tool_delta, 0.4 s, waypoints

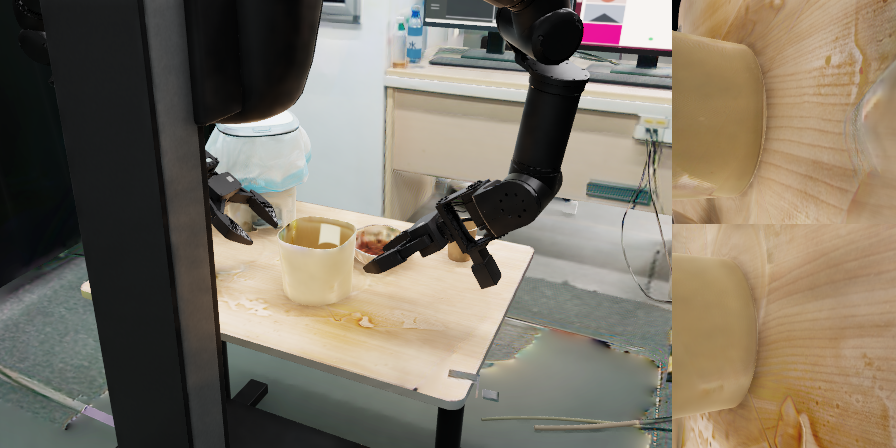R 69 589 1113, -74 58 33, -43 -4 -90, 92. L -139 590 1215, 73 56 -38, 44 3 90, 92. Camera 680, 0 42 91, 100 0 0

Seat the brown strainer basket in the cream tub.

R499502501500500501501 L501500499500500500500
